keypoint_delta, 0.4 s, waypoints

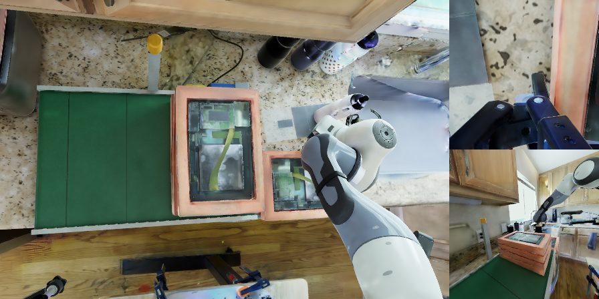R 504 892 122, 0 100 0, 4 0 -100, 36. Camera 934, 24 96 13, 97 -24 0

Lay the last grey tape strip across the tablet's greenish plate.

R493462502506499505494499496
